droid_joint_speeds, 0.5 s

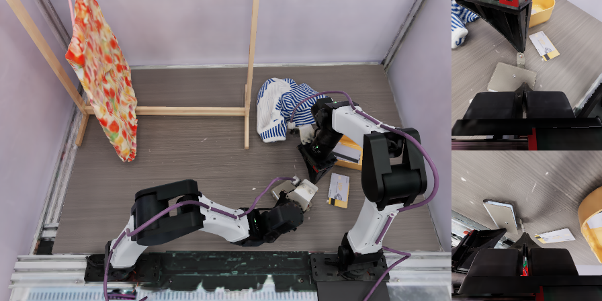R joints 9 104 67 -60 -15 -21, 246 -234 52, -16 24 -96, 45 -84 -29, 0. L joints -80 121 63 27 -33 -18, 170 -184 39, 65 -62 -44, -68 -73 2, 0. Camera -172 0 960, 50 2 -87, 0 -100 -3

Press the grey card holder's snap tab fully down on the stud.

[0.08, -0.04, -0.06, 0.04, -0.01, 0.08, 1.00, 0.00, 0.00, 0.00, 0.00, 0.00, 0.00, 1.00]
